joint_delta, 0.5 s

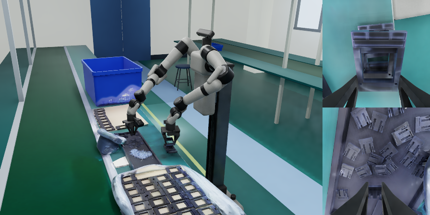R joints -46 -4 -60 -55 -30 28 -69, 510 64 55, -2 8 -100, 96 29 1, 17. L joints -43 72 -72 -113 -11 21 -51, 336 260 60, -2 -7 -100, -99 17 1, 51. Camera 920 1697 842, -32 -88 -34, -94 34 0

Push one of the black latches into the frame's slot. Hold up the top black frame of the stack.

R537843596090802472549483 L546512620572760240493459
